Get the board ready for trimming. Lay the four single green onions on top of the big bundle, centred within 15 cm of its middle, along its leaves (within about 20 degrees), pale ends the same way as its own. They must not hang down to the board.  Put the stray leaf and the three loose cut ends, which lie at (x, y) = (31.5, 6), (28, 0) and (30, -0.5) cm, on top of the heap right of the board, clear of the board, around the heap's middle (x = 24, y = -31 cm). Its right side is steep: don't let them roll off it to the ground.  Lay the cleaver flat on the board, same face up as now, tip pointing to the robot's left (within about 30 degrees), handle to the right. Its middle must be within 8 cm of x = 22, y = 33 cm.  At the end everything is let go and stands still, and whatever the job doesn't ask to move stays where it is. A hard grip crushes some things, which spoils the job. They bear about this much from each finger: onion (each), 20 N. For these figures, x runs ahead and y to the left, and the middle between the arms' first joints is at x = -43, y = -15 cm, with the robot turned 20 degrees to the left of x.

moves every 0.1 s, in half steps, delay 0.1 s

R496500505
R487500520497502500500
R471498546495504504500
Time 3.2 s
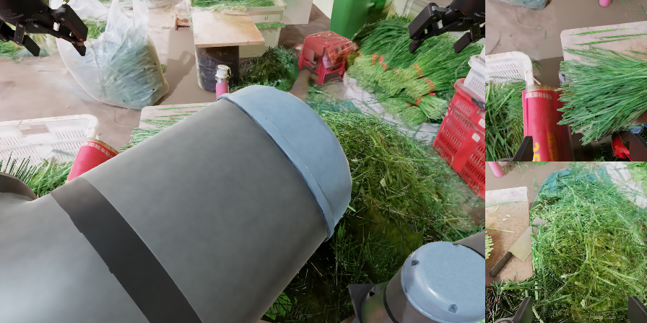C544 R596566393500587549600500500088 L411567388498588547600500503087

R453500577491506506500
R431504610487508508500
R410514642481510509500
R387530673477512511500
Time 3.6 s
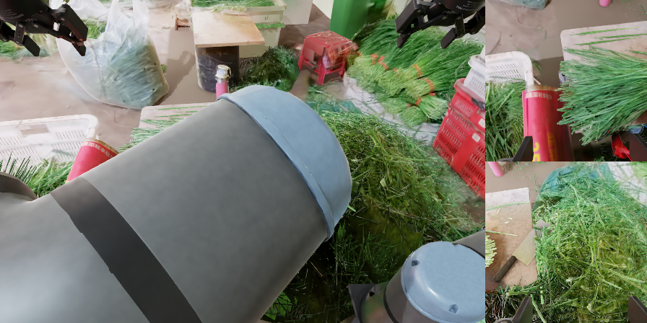C544 R592566401500589546600501498088 L411567388498588547600500503087

R366552697474516511500
R347580717472518511500
R377570673478514509500
R364596680477516508500
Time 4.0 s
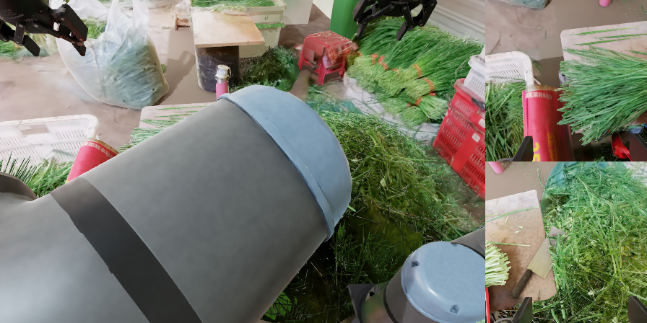C544 R577571423498593537599505491088 L411567388498588547600500503087

R354624688475518507500
R382606649481514506500
R365638662479516505500
R353672665476518505500
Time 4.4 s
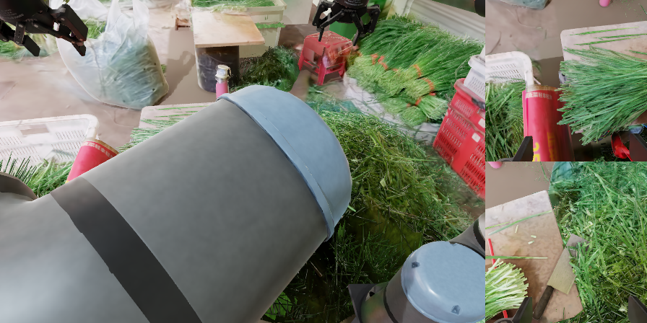C544 R561583444498596528598507484088 L411567388498588547600500503087

R381644631480514503500
R366678637478518503500
R361706634476518502500
R388670604482516501500
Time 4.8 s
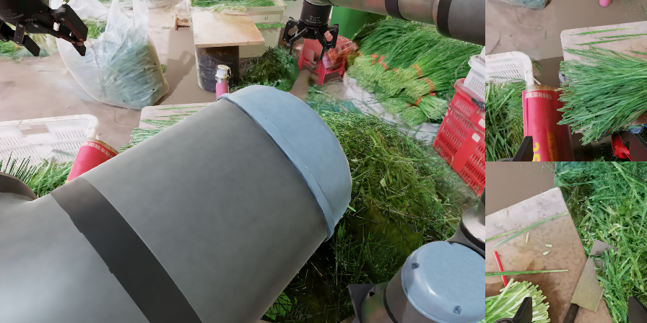C544 R546602461498598519597507477088 L411567388498588547600500503087

R382698602480516500500
R384716593480516500500
R408674571483514500500
R408688564483514500500
